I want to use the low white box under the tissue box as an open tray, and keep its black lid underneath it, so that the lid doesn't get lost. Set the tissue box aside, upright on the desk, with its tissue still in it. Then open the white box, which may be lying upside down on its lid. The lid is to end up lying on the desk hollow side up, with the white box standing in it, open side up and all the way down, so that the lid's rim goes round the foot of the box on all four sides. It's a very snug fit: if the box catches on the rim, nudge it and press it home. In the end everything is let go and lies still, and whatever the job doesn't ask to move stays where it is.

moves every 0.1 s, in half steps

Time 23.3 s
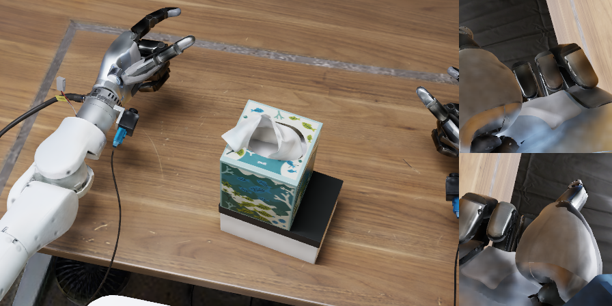C557 R578723428428489569439462430095e586697278 L481714447592479532478539589095e416696314

R481498476501490498500 L502502475501510504500
R465496451503480497500 L504504450504520507500
R463500445503478497500 L502508444504520507500
R463498445501478498500 L502506444502520508500
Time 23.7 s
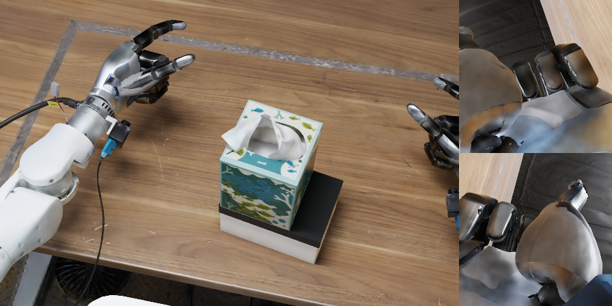C557 R572723420420489559448464422095e589697273 L482715437596482520488537592095e411694312

R460496442501478496500 L504504441502522510500
R461496446503480495500 L501504446502520510500
R461496446503478497500 L503504446502522508500
R460496442501476498500 L502502442504524507500
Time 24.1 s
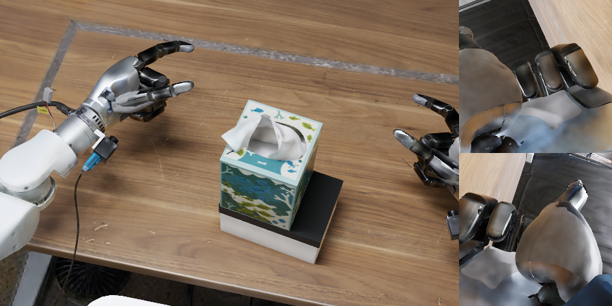C557 R564722409411491545460466415095e593695267 L483716426599489504501535594095e405692309

R464496447501480496500 L501502448504520507500
R461494446501480496500 L501504448502520508500
R459494442501476498500 L504502441502522510500
R464496449501478498500 L503502448502520508500
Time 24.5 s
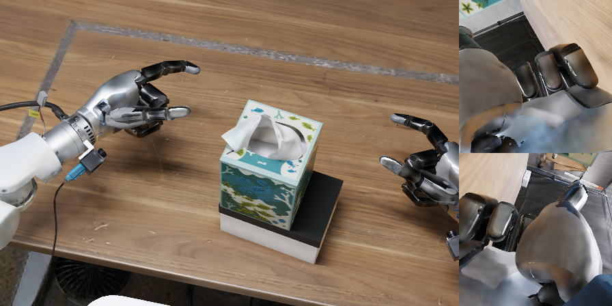C557 R556721398405493530473468409095e597693262 L483716415599494489513533594095e400689308

R464496449501480496500 L505502445500520508500
R460494442501478496500 L504502441501522510500
R464494447501480498500 L503502448502520508500
R464494449501480498500 L504502450502522508500
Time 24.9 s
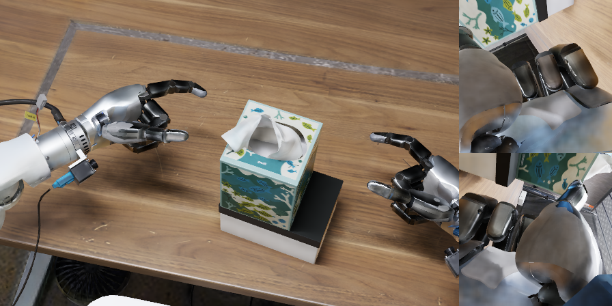C557 R549720387401495516486469406095e599691259 L484716404597500474524533591095e396685307

R459494444501476498500 L504504441501524510500
R464494449500478498500 L502502452500520508500
R470494456500482498500 L503502456501518506500
R474496461500484498500 L504504460501516506500
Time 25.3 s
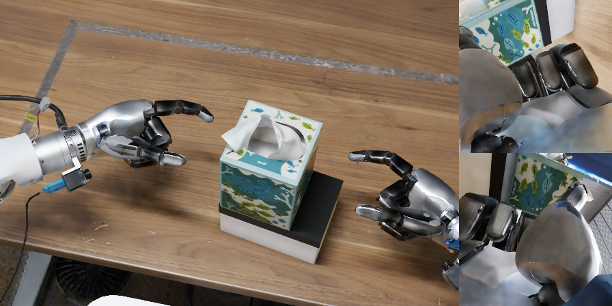C557 R543718377400497502499470405095e602688257 L485717394592505461535534587095e393682307

R475498465500486498500 L502502467501514506500
R480496472501490498500 L501500471499512504500
R487498483500494498500 L502500483500506502500
R490500486500494498500 L503500487500504502500
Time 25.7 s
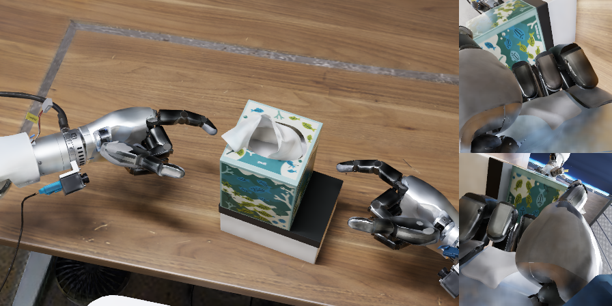C557 R539718373400498496505470405095e603687256 L485717390589508455540535585095e392681307

R490500484500492500500 L500502485501506504500
R488498485500494500500 L500502484501506504500
R491498488500496498500 L500502485499506502500
R491498488500494498500 L500502485499506502500
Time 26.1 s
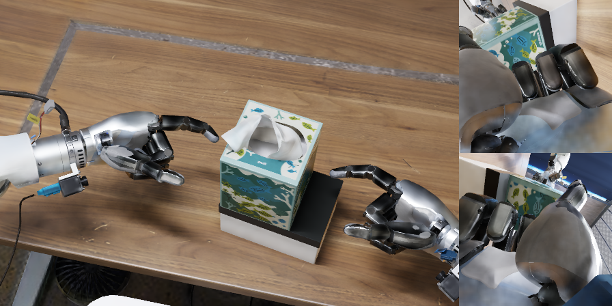C557 R537717370400498491509470405095e603687256 L485717387587509451543536583095e391680307

R493500487500494500500 L501502487500506502500
R493500489 L501500489
R497502495 L500500494
hold
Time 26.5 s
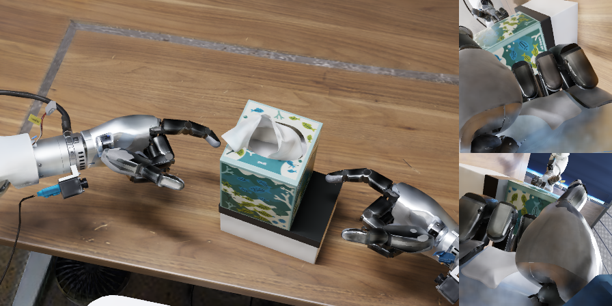C557 R536717369401498489511470405095e604687256 L486717385586510449544536582095e391680307

hold
hold
R481494499 L514494490
R461488500 L530488480
R461490500 L532490479
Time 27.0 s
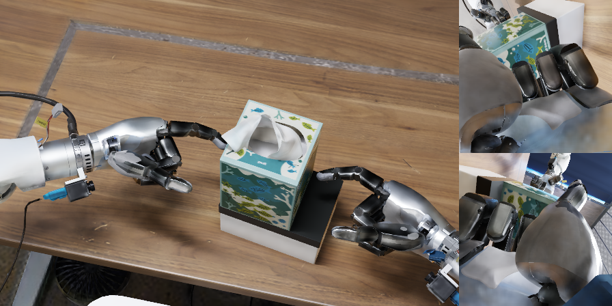C557 R532716369401498490510470405095e603687256 L489716383586510450544536582095e390679306

R473494501 L523496486
R482496501500498500500 L515498488498502500500
R485494500502496500500 L513500486498504500500
R490496501 L508500490
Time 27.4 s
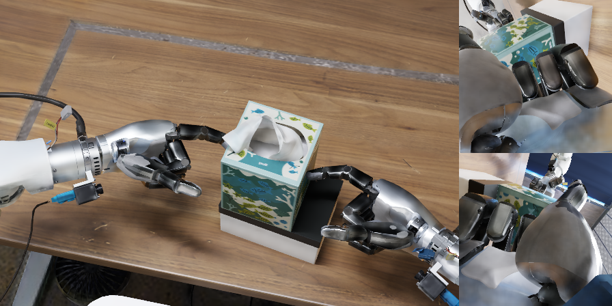C557 R529716369401499489511470405095e603687256 L492715381585510449545536582095e389679306

R492496500 L506502490
R491480496 L506484490
R493464496501498504500 L506468490
R493448498 L508452492501504496500
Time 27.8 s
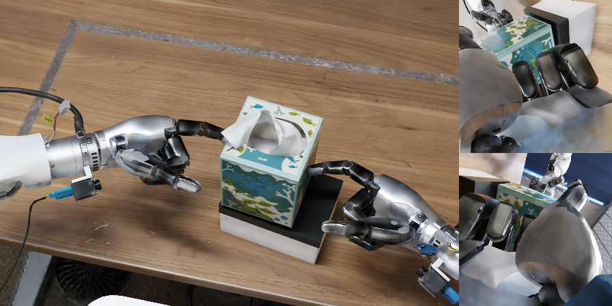C557 R529712369401498489511470405095e604686256 L491711381585510449544536582095e388677306

R493446498503500503500 L508448492
R493464496 L506468490
R492486494 L506488490
R492496494 L505500488
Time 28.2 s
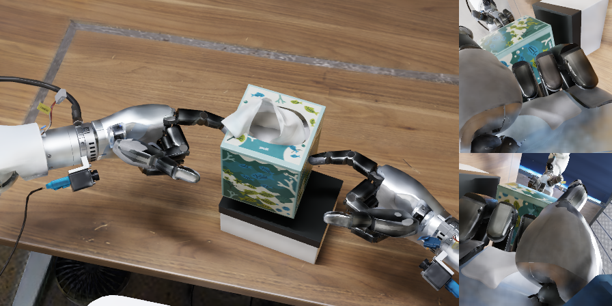C557 R529707369401497489511471405095e606684255 L491706382585510449545535582095e386675306

R493496496 L506498490
R493496496 L506498490
R493494498 L508496490
R493494498 L508496490
R493494498 L506498490
R497492513 L512496507500500498500
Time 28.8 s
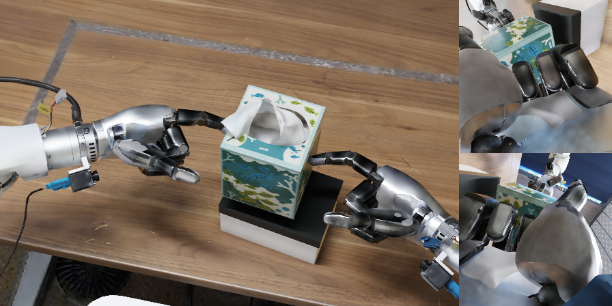C557 R529707370401497489511470405095e606684255 L492706382586510449545535582095e387675306

R499490529502502500500 L518494522500498500500
R504488548501504498500 L527492543500496502500
R507490560500506498500 L530494554500494502500
R503492545 L524494537
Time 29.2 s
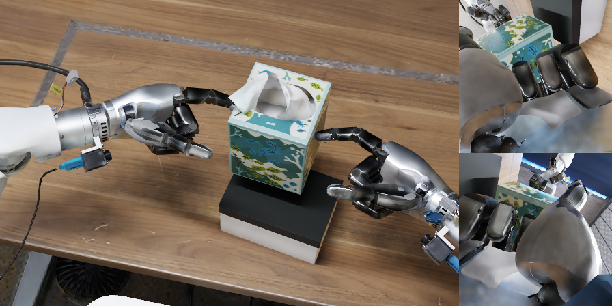C557 R531705380400499494507470405095e605686261 L495705391588511453540535584095e390677311

R503496545500504498500 L524496537500498500500
R507498558500506498500 L531500550500494500500
R509494566500506498500 L535496557500494500500
R507494566500506498500 L533498556500494500500
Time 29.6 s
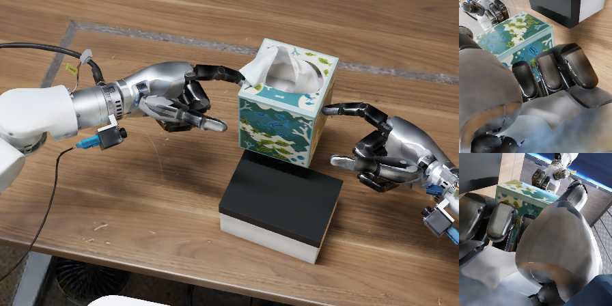C557 R534705391400500499501469405095e603687268 L500706403590513458535536587095e396680317

R507494568499506496500 L536496559500494502500
R506496564499506496500 L535496557500494502500
R506502564501508496500 L537502555500492502500
R504510565499508494500 L537512555500492502500
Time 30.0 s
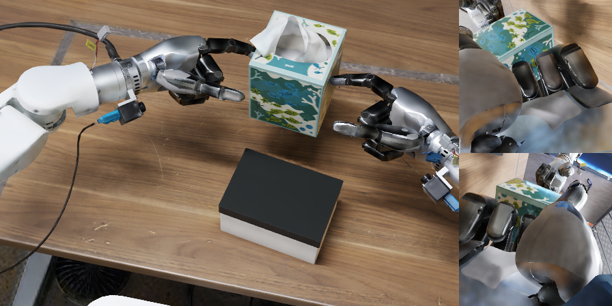C557 R537706405400504505494469405095e600688277 L505706416592516465528535589095e403682324

R503512561497506495500 L536516551500494502500
R499530544499506494500 L532534535501494504500
R493554529498506492500 L528556520501492506500
R490562519496506493500 L524564506501494504500
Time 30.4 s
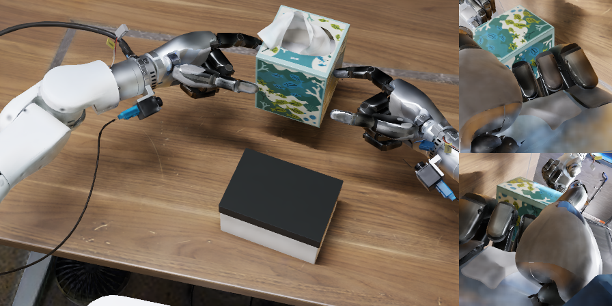C557 R539714414401510511486467406095e597689283 L509715425594520472520535592095e409684327

R488560511497504495500 L520564497500496502500
R486562502499504494500 L516568492501496504500
R485552498 L515558488
R484548496498500499500 L515552486499498502500
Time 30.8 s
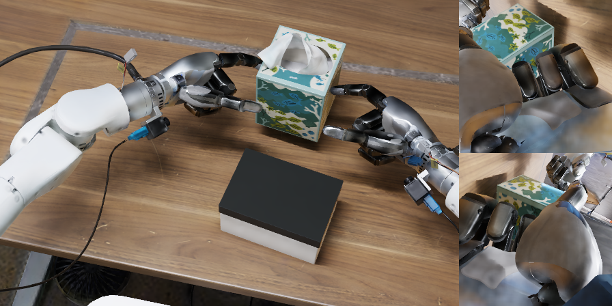C557 R538726415402514514482467408095e594691285 L510727425594523476515534593095e413687327

R485544498499502496500 L515550488500498502500
R487530499 L515536486
R487516497 L515524488498500500500
R485512500500498498500 L516518490
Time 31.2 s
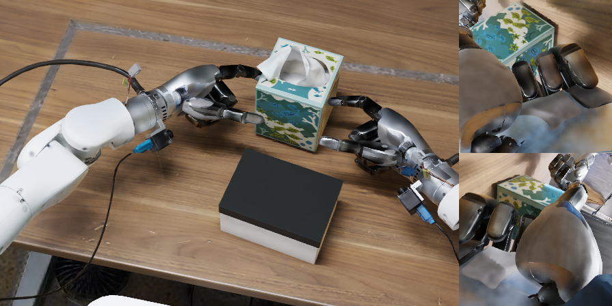C557 R538733415403517516479466408095e592692285 L510733425595525479512534593095e415688326

R489512499500500498500 L514516490500500502500
R491510498500500498500 L510514491
R497508497 L503508495500500500500
R503506497498500500500 L496506501498498500500
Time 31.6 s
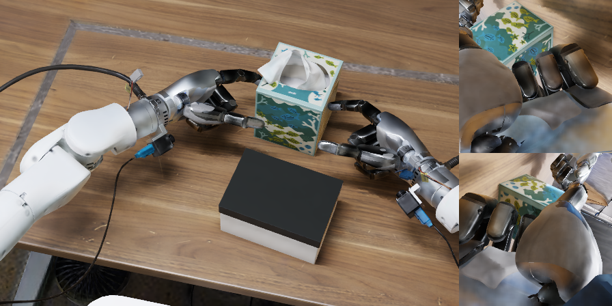C557 R538735415403518516478466408095e592692285 L510736425595526480511534593095e416689326

R508502498 L491504504
R511500495 L487502505
R515502494 L483502506
R516500496 L484500508
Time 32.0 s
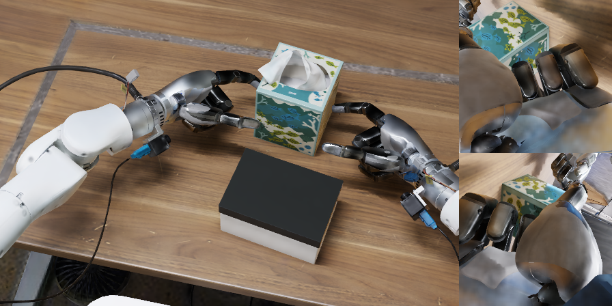C557 R540735414403518516478466409095e592692285 L508736425594526480510535593095e415689326

R516500496 L484498510
R516502496 L485498508
R510502498 L491498506
R504500499 L497498503
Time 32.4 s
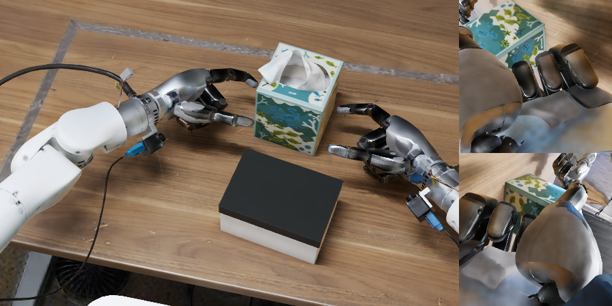C557 R541735413403518516478466409095e593692284 L506736426594526480510535593095e415688326

hold
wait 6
R509498487488498509500 L490498494487502497500
R516496475476496520500 L481494488472504495500
R522496472472496521500 L474492488467506494500
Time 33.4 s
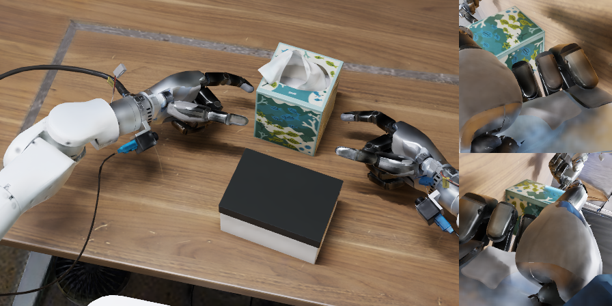C557 R544735410401510513484453413095e595691283 L503736424595520475513547587095e413687327

R519496470473496523500 L479488489467506494500
R522494472473496523500 L479492489467506494500
R522496472473496523500 L477492489467504494500
R522496474473496523500 L477494489466504494500
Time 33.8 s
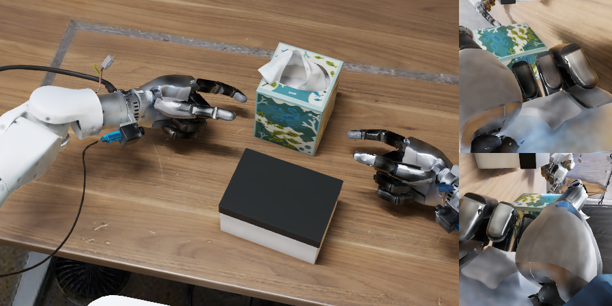C557 R548733404401494509497435424095e598689281 L499733421594508467520566573095e412684330

R522498474472496521500 L474494488466504496500
R527498475472496521500 L477494489466502496500
R525494475473498523500 L478494487466502496500
R525496475472498521500 L482494486466502494500
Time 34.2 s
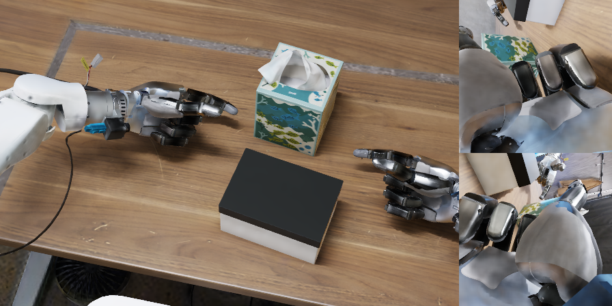C557 R552733398403479509512422439095e601686282 L495731418593495464524581553095e411681333

R522498474471498522500 L482496486466502494500
R523496476471498524500 L483498484464500497500
R520498474473498523500 L485498483464500497500
R521500476472500521500 L485498483466502496500
